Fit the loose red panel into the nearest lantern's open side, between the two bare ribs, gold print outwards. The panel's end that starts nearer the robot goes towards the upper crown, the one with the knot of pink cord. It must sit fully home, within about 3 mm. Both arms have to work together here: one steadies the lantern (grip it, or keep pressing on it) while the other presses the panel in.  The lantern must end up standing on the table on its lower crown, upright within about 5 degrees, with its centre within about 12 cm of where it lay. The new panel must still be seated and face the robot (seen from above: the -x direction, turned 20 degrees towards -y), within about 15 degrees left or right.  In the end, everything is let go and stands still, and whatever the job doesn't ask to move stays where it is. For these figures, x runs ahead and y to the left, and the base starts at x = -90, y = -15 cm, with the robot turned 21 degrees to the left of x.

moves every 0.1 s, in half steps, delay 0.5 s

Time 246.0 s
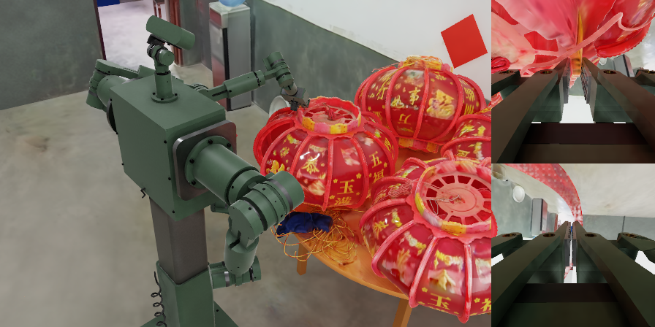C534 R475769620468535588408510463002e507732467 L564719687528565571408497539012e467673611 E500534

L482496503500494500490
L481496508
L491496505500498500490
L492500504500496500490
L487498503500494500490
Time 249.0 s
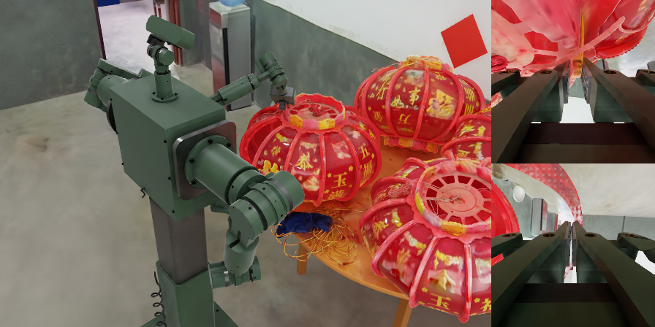C534 R475769620468535588408510463002e507731467 L549719690515564575403497522012e464682611 E500534

hold
R505504504 L500502500500500500517
R509504508 L500502500500500500517
R515504513500502497499 L500502500500500500529
R521506515 L500502500500500500519
R514504511 L500502500500500500511
R514506511503500497499 L498494499
R519506515 L500488497
R520506514500502497499 L500488497
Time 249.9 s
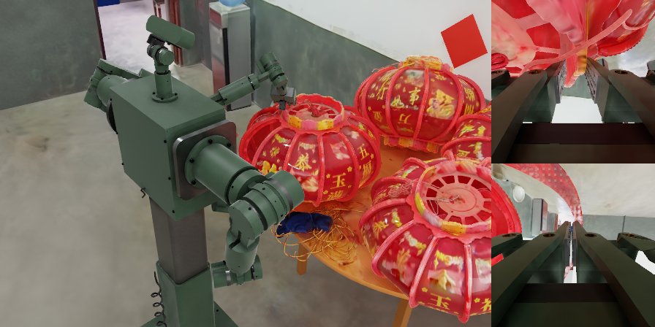C534 R477769622469535588408511463002e508731469 L549720691515564575403497522031e464682611 E500534

R520506514501502496499e501496511 L498482496
R517506514 L497476495
R519506515500502497499 L497474495
R512504510 L498482496
R509502508 L497484495e498502509
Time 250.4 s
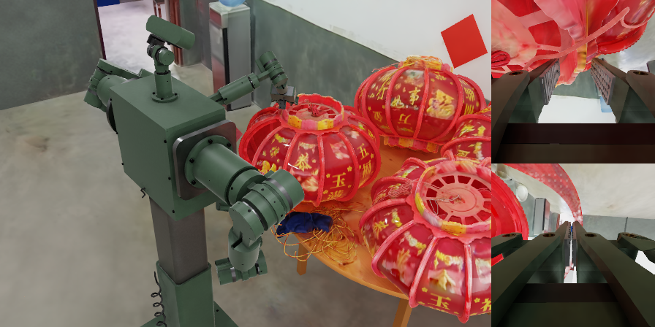C534 R482771625471535589407513464002e511730472 L548718690515564575402497522041e464681611 E500534

R511504509501500498499 L492478494e497504510
R512504510 L491474495
R512504510 L491476492
R511504509501502498499 L494480492
R512504507 L489482491500504500500
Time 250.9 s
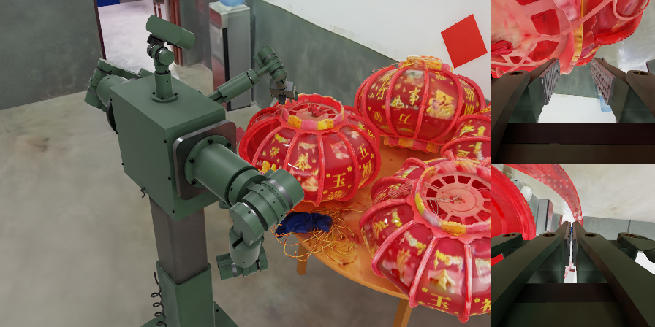C534 R486772629472535590407515466002e512729475 L547711688515565575403497522041e465680611 E500534

R511504509500500497499 L485480490501506498500
R512504510 L485484490501506498500
R511504509501500498499 L485484490501506498500
R512504510 L485484490501506498500
R508502506 L491492492e491514514
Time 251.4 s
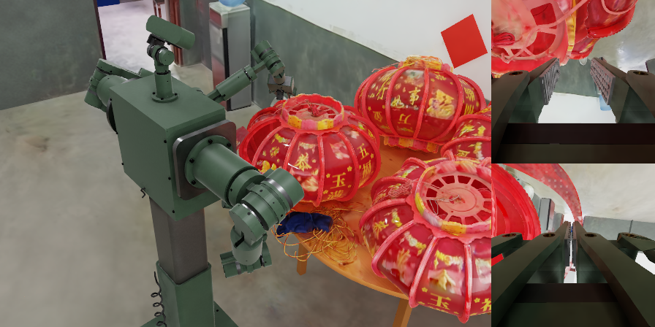C534 R489773631474535590407516466002e515728478 L544704686516564575403497524041e464682611 E500534

R506502505501502498499 L488494493500506500500e489518517
R509504505 L482488490501508498500
R508504506 L480490489503508497500
R509504508500500497499 L480490489501510498500
R509504508 L480492489501510498500
